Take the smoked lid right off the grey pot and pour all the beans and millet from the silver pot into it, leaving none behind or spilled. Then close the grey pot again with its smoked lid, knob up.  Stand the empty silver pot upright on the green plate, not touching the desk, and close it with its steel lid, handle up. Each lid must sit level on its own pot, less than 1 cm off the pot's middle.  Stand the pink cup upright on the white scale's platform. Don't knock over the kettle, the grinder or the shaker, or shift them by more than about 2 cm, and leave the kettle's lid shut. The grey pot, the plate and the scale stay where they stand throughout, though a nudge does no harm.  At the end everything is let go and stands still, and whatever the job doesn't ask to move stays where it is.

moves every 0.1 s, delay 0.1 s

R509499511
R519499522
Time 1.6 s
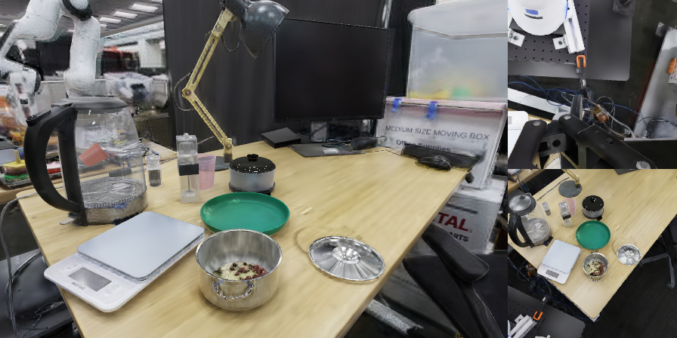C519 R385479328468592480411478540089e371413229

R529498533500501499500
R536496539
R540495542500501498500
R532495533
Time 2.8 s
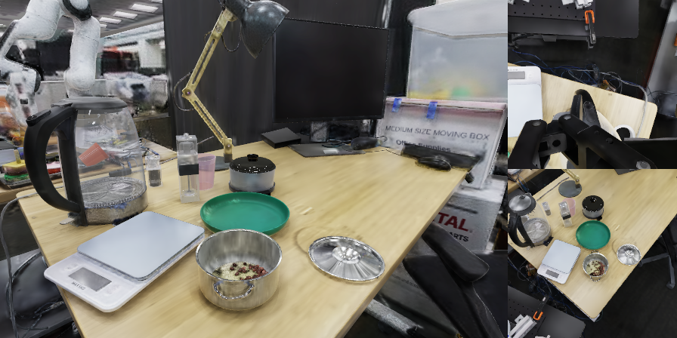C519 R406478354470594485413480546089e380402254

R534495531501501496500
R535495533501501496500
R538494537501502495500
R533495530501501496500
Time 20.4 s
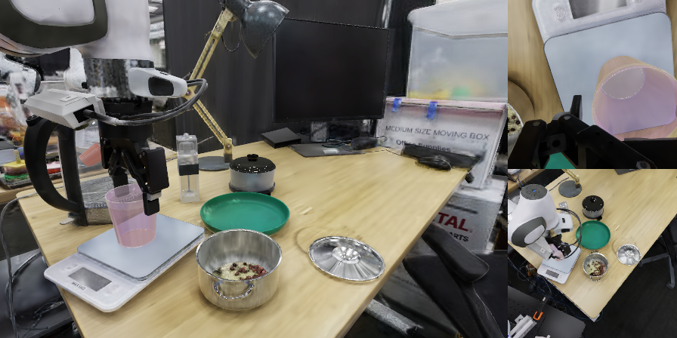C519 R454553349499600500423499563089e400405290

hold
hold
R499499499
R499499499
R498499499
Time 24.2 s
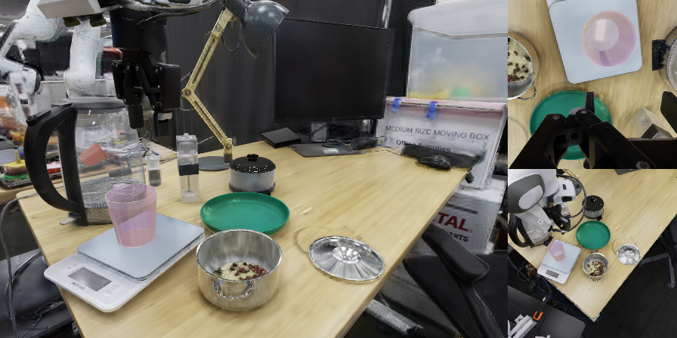C519 R459523360498600504421495561067e394401277

R536505548495500498491
R529508540495500499500
R529511542496500499491
R529512544496500500491
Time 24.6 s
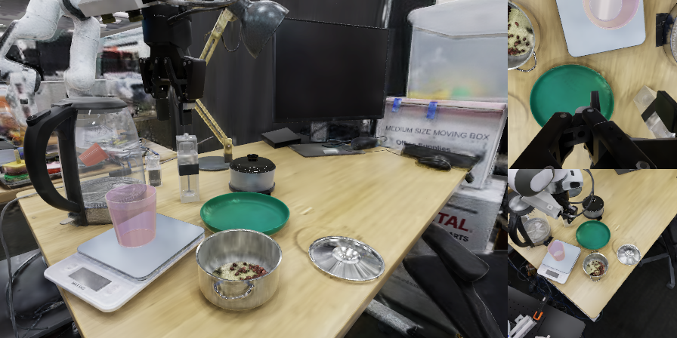C519 R468522371500600502420498561058e399404287

R531512548497499500491
R526512540497499500500
R527514542497499500500
R528516544497500500500
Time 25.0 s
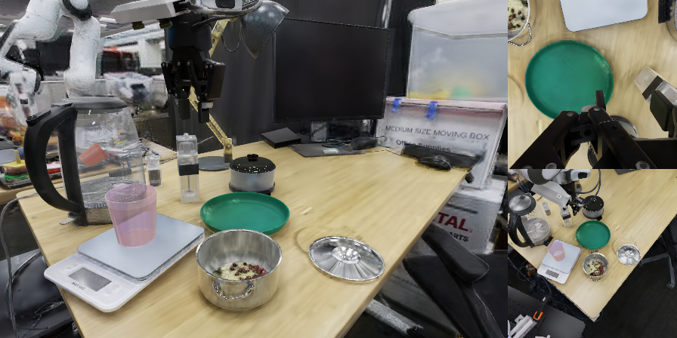C519 R474522381500600502420499560049e403407296

R530516548
R526515540
R528518541497499500500
R529519543
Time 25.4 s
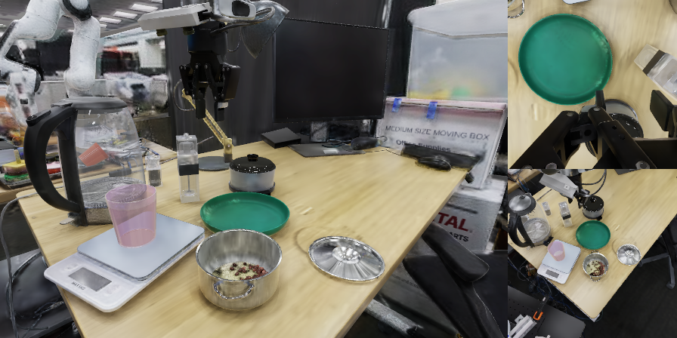C519 R479523390500600502420499559049e407412304

R532520547
R528519539
R529523540498499501500
R530526541
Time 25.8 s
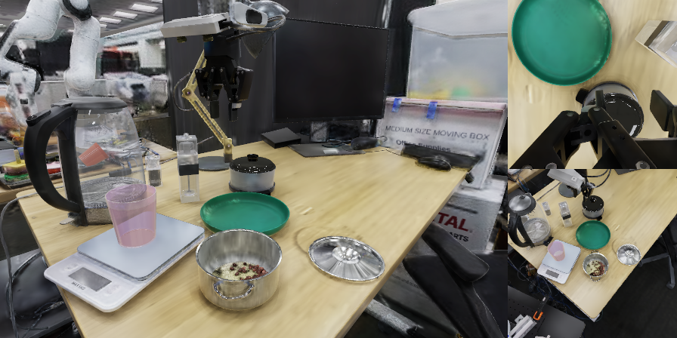C519 R486524401501600501419500558049e412419314

R532527545
R528525537
R527529537499499501500
R525532534
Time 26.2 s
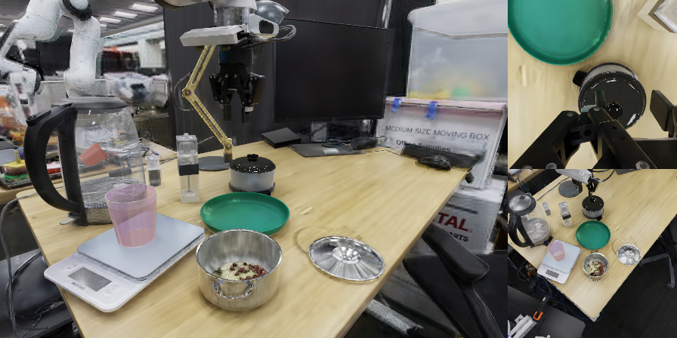C519 R491527409501600501418500557049e416426320

R524532532
R522532529
R519528523
R515528518
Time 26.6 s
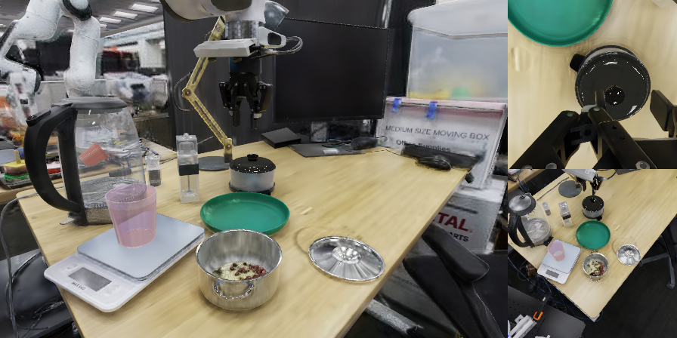C519 R496532417501600500417500556049e421436326

R513527513
R510527510
R509526508
R508526508
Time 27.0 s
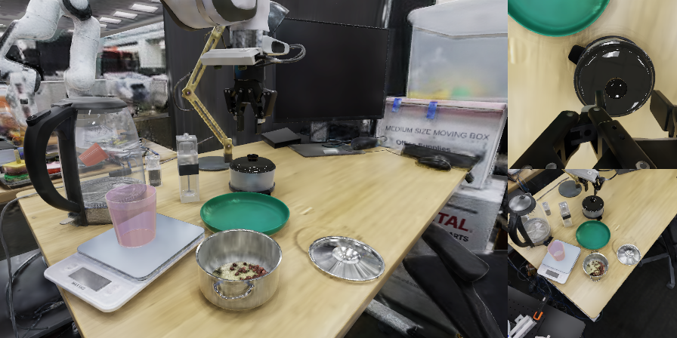C519 R498535420501600500417501556049e423440329

R508525508
R508525508
R508524507
R508522505
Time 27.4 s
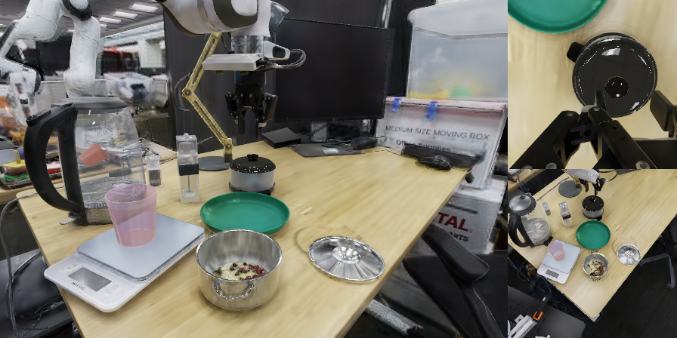C519 R498537421501600500417501556049e424443330

R507520504
R506518503
R505517503
R505515503
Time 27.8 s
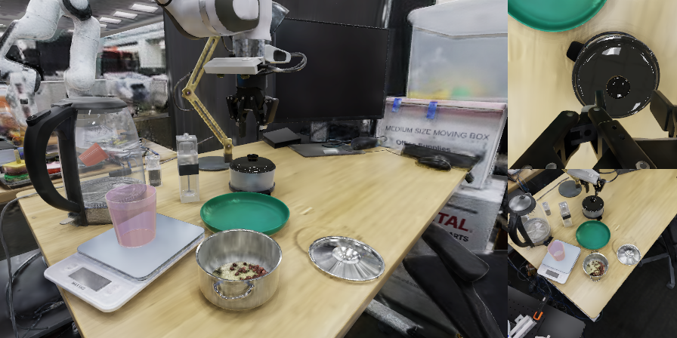C519 R499539421500600500417500556049e425445331

R505511503
R503505503
R501500502
R499497501
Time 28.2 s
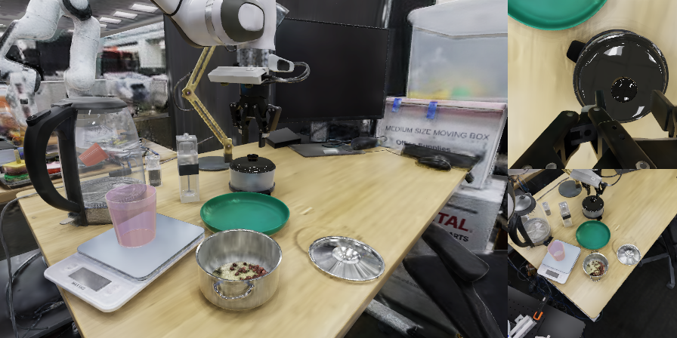C519 R500544422499600500417499556049e427448331

R498496500
R499497498
R499499497
R499499497
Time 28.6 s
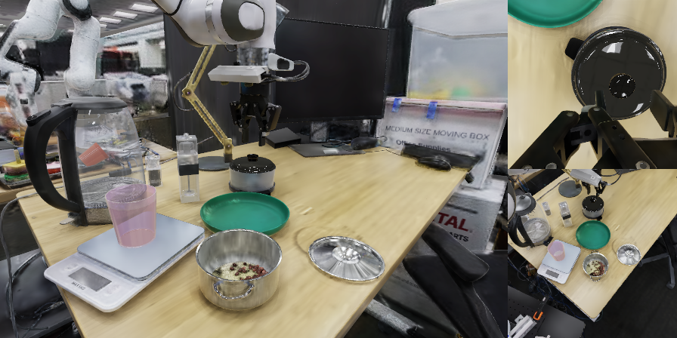C519 R500543423499600500418499557049e427449332

R499499497
R499499497
R499499497
R499499497
R499499497
R499499497
R499499497
R499500498
hold
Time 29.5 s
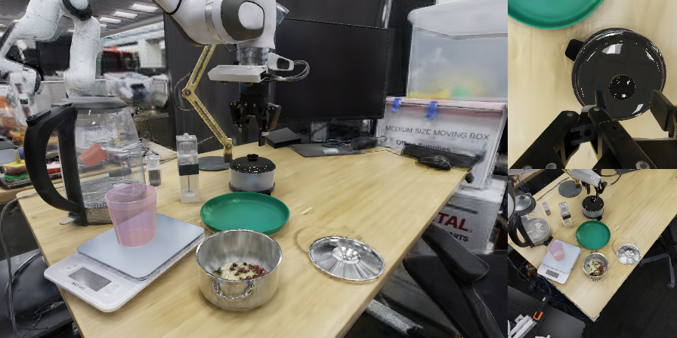C519 R500543422499600500418499557049e427448331

hold
hold
hold
hold
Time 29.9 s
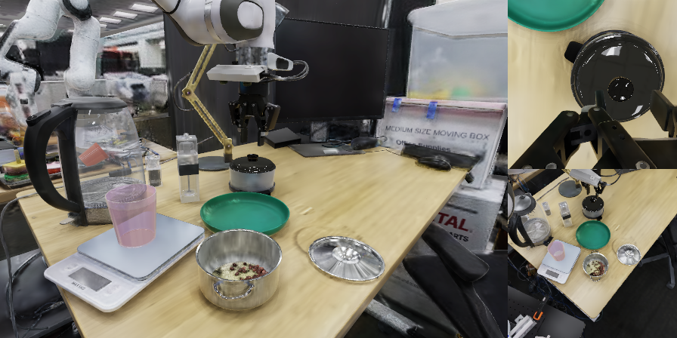C519 R500543422499600500418499557049e427448331

R502500500
R502500500
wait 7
R500508500
R500514501
R500518501
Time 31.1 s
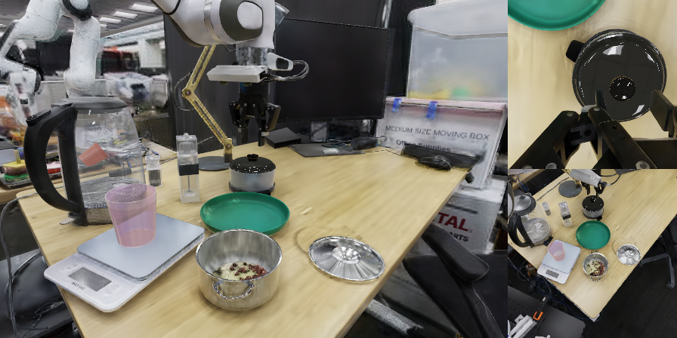C519 R500543422500600500418500557049e426448331

R501519502
R501519503
R502517504
R502516504
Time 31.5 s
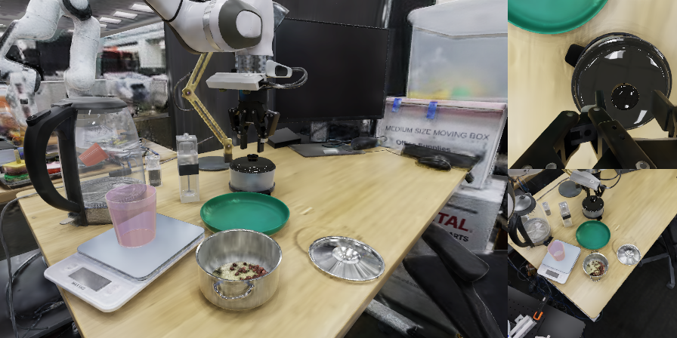C519 R500547421500600499418500557049e426449332

R502513504
R502512504
R501512504
R501510504
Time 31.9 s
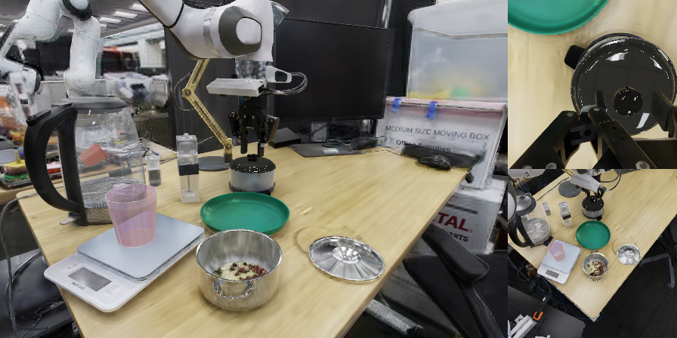C519 R500550421500600499418501557049e427450332

R501509504
R501507505
R501506505
R501505505
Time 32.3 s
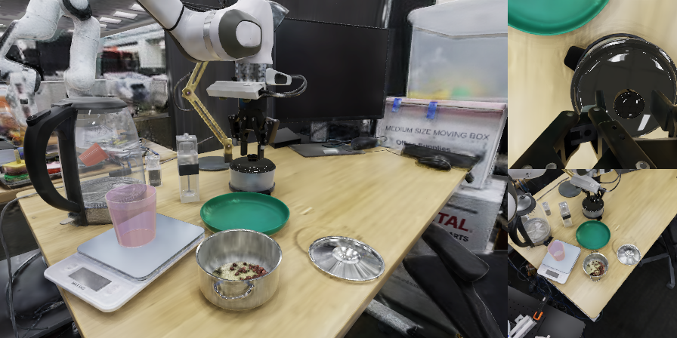C519 R500551421500600499418501557049e427450332

R501505505
R501505505
R501504505
R501502505501500500460
R501500504501500500460
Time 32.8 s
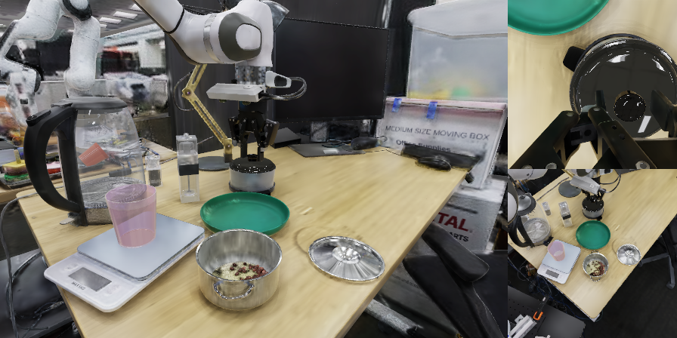C519 R500553421500600499418501557049e427451333

R501499503500500500460
R501498501500500501468
R500499500500500501471
R499500498500500501471
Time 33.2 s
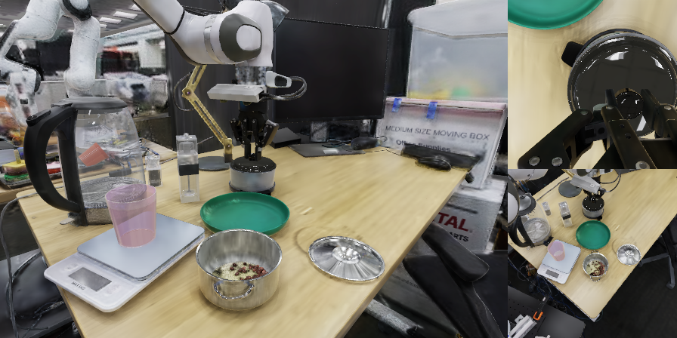C519 R500553423501600500418501557030e427452333

R499499498500500501471
R499499498
R499499498
R499499498
R499499498
R499499499
R498499499
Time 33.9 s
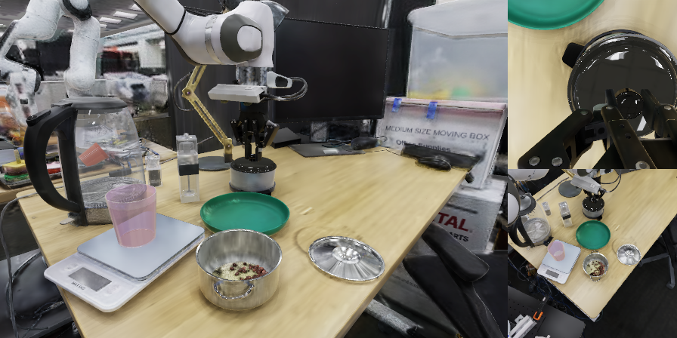C519 R500553422500600500418500557030e427452333

R498499499
R498499499
R498499499
R498499499
R498499499
R499499499
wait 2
R499490499
R499480499
R504475496
R509474492
R521479484
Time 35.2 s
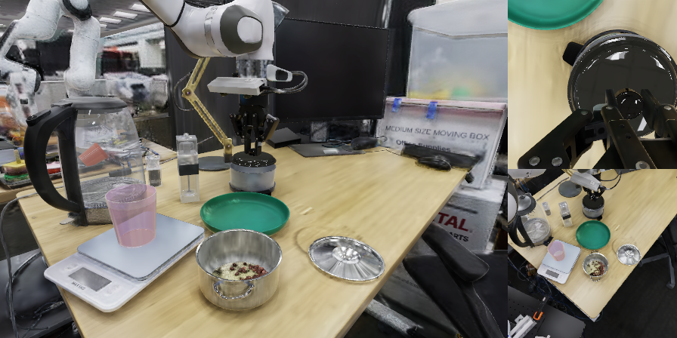C519 R500548422500600500418500557030e427450332

R532486477499498500490
R531493477
R535498476499497499490
R537499477500497499490
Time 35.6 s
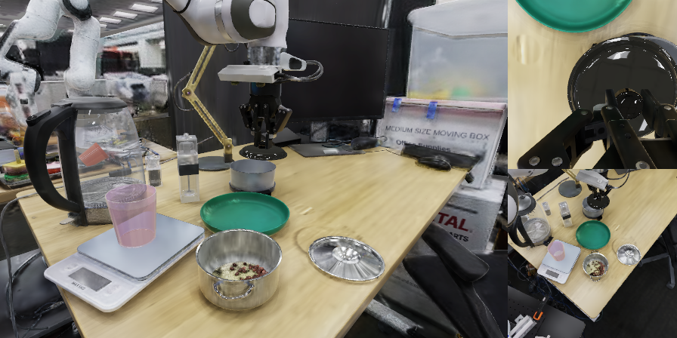C519 R508543416499600500417499556030e430448329

R539499477500497499490
R531500484
R532503484500497499490
R534507484500497499490
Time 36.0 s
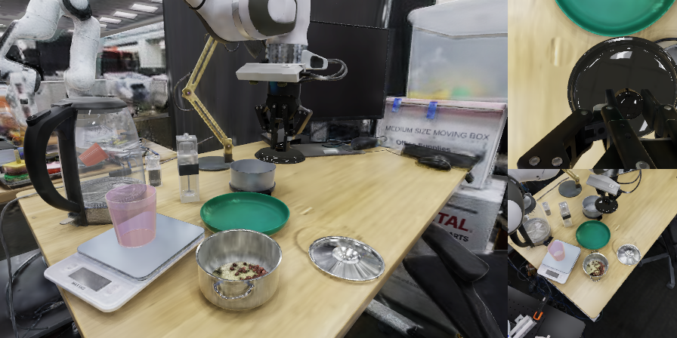C519 R517542407499600500416499555030e434448326

R534510485500497499490
R538518484500497499490
R539525484500497498490
R531524491
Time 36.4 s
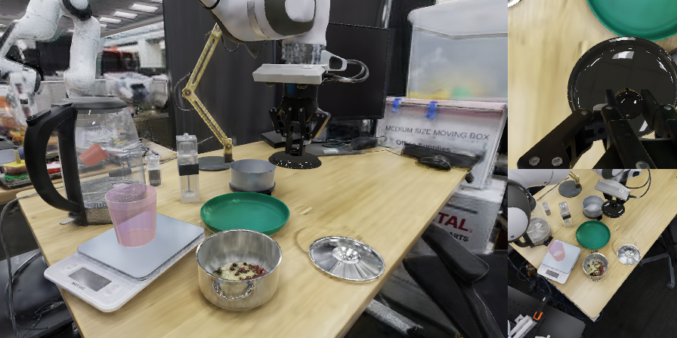C519 R525543400499600499415499553030e437449324

R527532495501497498490
R523537499501497498490
R519533503502498498490
R516534506502498498490
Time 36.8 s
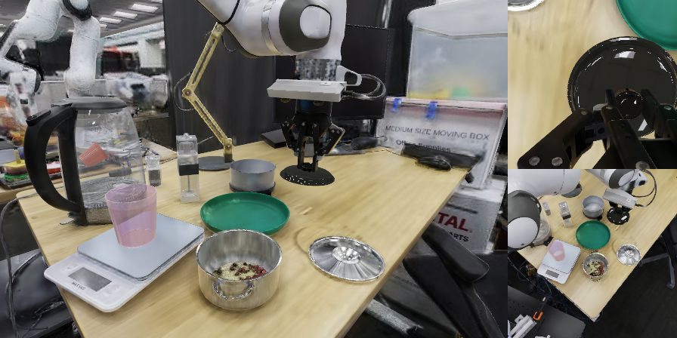C519 R531551395498600498414499551030e441454323

R514531508502498498490
R512529509502499498490
R511526509502499498490
R510521509502499498490
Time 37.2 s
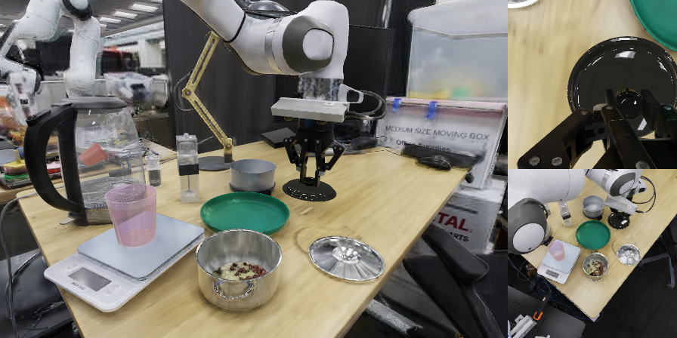C519 R533559394498600498414499550030e443459323

R510518509502499498490
R509515509502499498490
R509515509502499498490
R509516508502499498490
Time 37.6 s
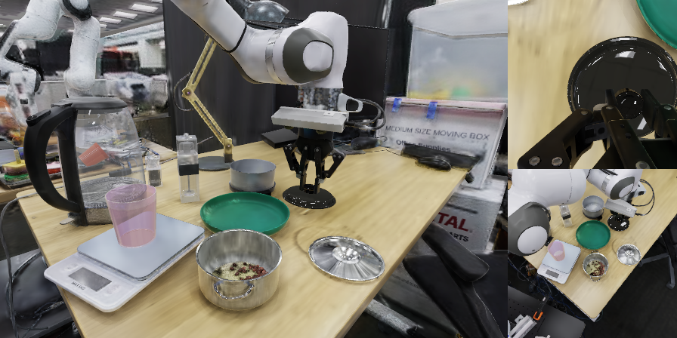C519 R533563394498600498414499550030e444462324

R509514508502499498490
R509514508502499497490
R509513508502499497490
R508511508502499498490
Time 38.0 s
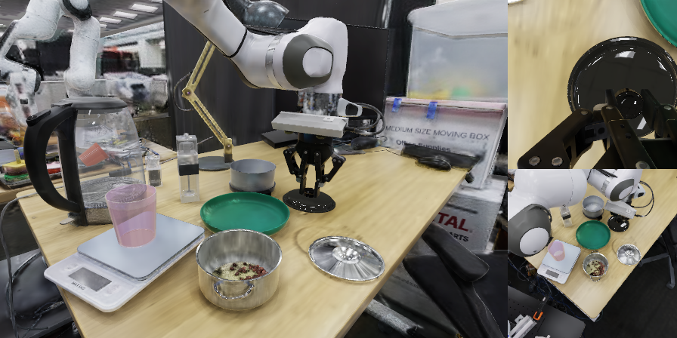C519 R533565394498600498414500550030e444464324

R508510507502499498490
R508508508502499498490
R508507508502499498490
R508507508502499498490
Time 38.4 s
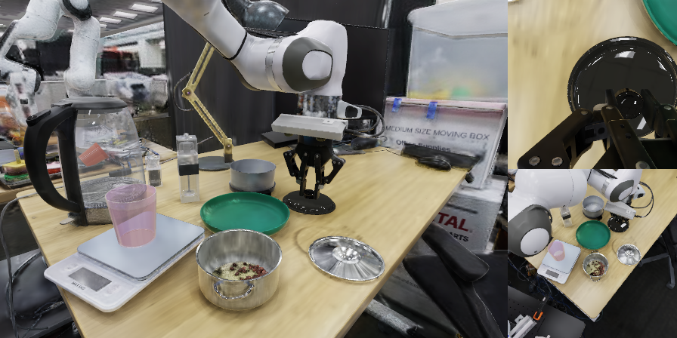C519 R533566394498600498414500550030e444465324

R508507507502499498490
R507507506
R505506505
R503503503501500499519
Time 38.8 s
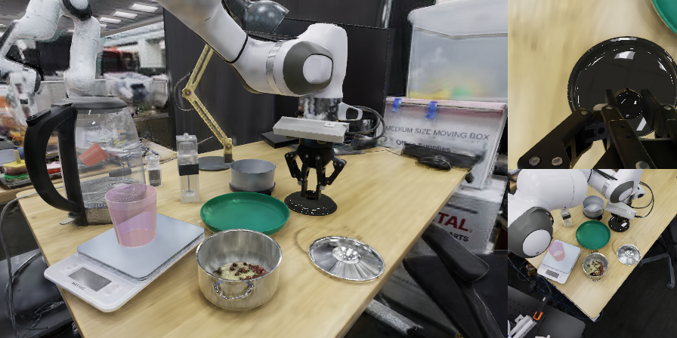C519 R535568396500600499413500550030e445467324

R501500502500500500519
R500499500500500500519
R499499499500500500514
R499499498
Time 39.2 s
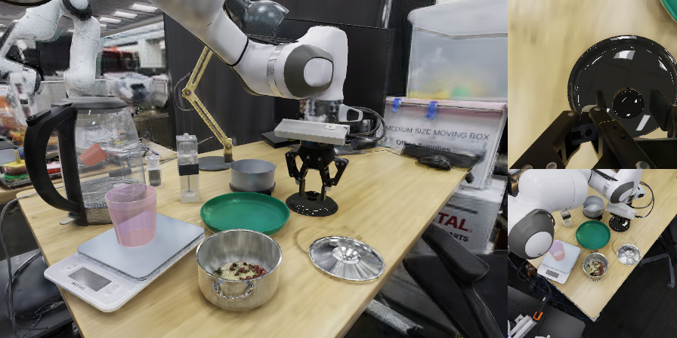C519 R535568397500600500413500549048e445468324

R499499498
R499499498
R498499498
R498499498
R498499498
R498499498
R498499498
R498499498
R498498499
R498498499
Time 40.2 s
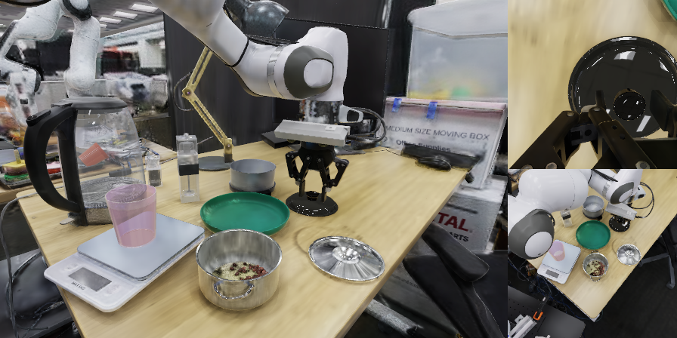C519 R535568396500600500413500550049e445468324

R499498500
hold
hold
hold
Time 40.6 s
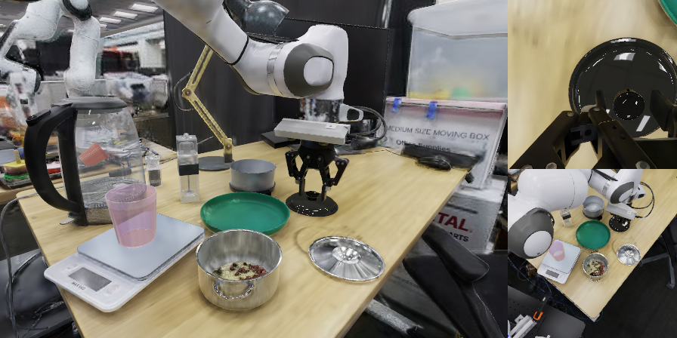C519 R535567396500600500413500550049e445467324

hold
R499491501
R499481500
R493476493499500501500
R485474483497499501500
R475478471493498504496
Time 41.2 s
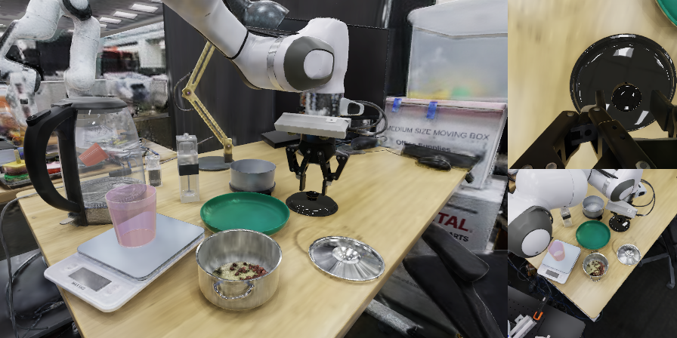C519 R535564396501600501413500549049e444464324

R469482462490497505500
R467486458488496505500
R467488454485495505500
R468490452483494505500
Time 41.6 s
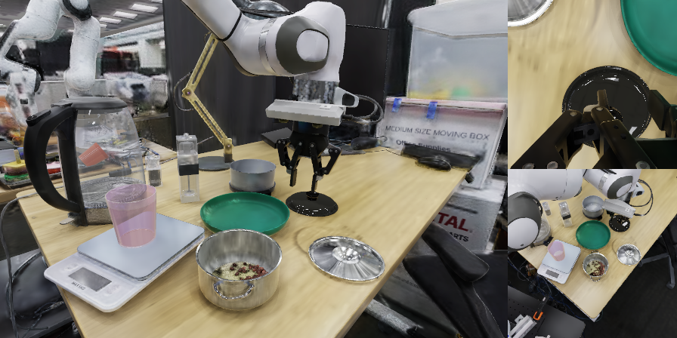C519 R527559389495600495412498547045e441453323

R469490451482494505500
R478492462485495503500
R479492462485495502493
R479492459484494502493
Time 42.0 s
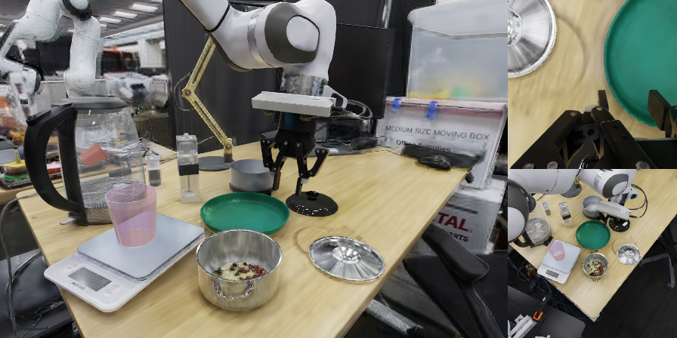C519 R516557377487597481410497543045e437445322

R476492455483493503493
R482492463486494502500
R481491462485494502500
R480490460484494502500
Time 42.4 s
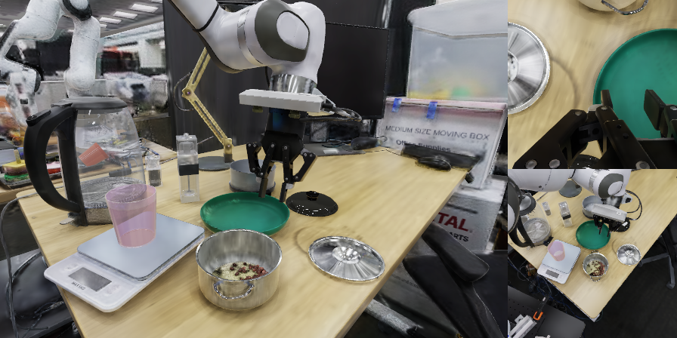C519 R509557369483594470408496540038e434442322

R477489456482493502500
R484490464485494500500
R483489464485494500500
R482489461484494500500
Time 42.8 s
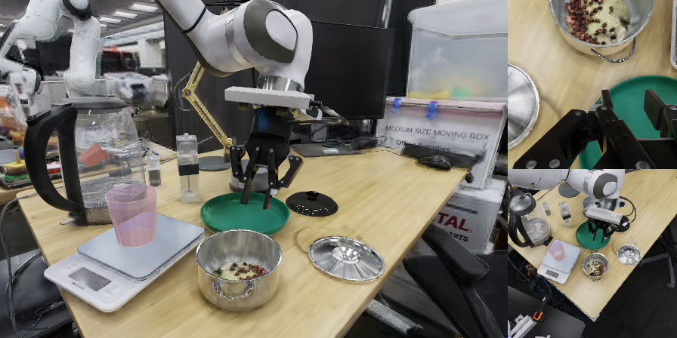C519 R500556358480588456406496535038e430438322

R479488456483493501500
R485489464486494500500
R485488464486494500500
R486487465486494499500
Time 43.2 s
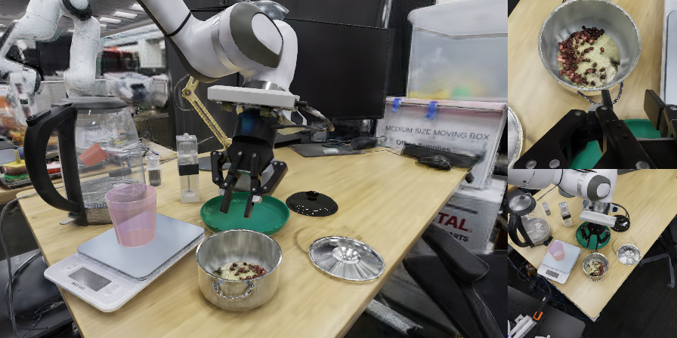C519 R492555349479582446405496531038e428436322

R486487465486494499500
R488488468487495498500
R494489476490496497500
R498489479492497496500
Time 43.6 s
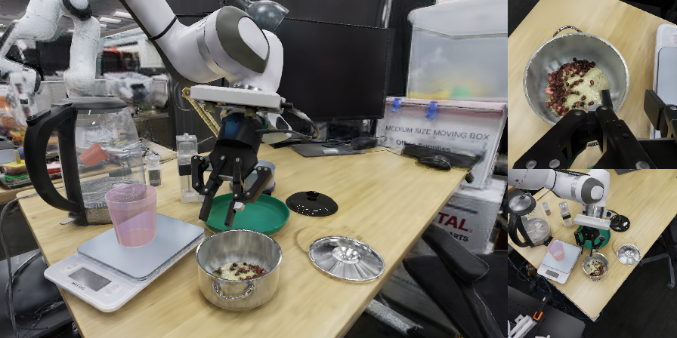C519 R486554341478575438404495528038e425433322

R501489482494498496500
R502488483494498495500
R503489485495498495500
R503489487495498495500
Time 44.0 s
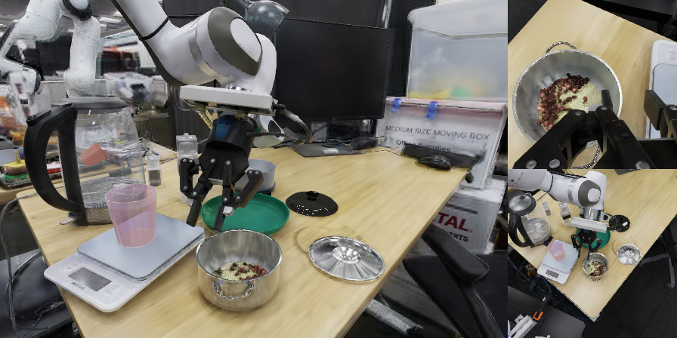C519 R482554337478573435404495527038e423431321

R504490488496498494500
R505491489496498494500
R505491489496498494500
R508492492496498494500
